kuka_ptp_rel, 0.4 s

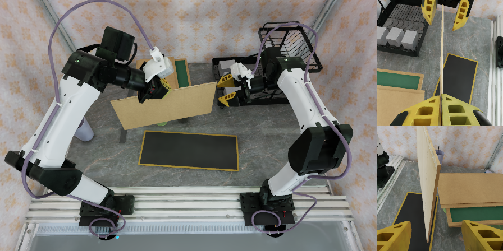R joints 4 94 91 -73 -70 -82, 305 -121 307, 0 95 -32, 99 3 10, 51. L joints -25 89 109 -70 37 35, 269 50 369, 18 -76 -62, -97 -24 1, 2. Camera -131 -2 854, 49 -1 -87, -2 -100 0

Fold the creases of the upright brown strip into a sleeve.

R: PTP_REL {A1 2.06, A2 1.54, A3 1.66, A4 -1.41, A5 -0.16, A6 -1.20}
R: GRIP(52.0)
L: PTP_REL {A1 0.07, A2 0.22, A3 0.34, A4 -0.37, A5 0.13, A6 0.14}
L: GRIP(0.0)
